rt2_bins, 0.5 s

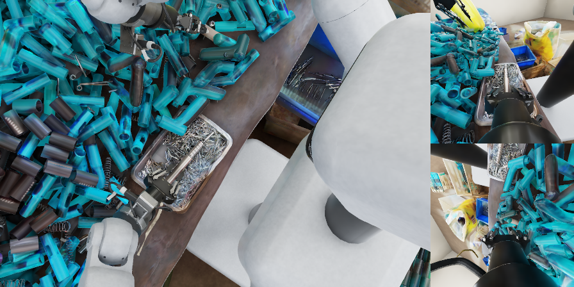R 420 -256 212, -31 -46 -83, 89 16 -42, 30. L 298 34 48, -1 -75 -66, -99 12 -12, 21. Camera 141 104 1095, 11 -16 -98, -84 -55 0

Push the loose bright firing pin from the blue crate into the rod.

0 128 128 128 128 128 128 168 128 128 124 134 128 128 255
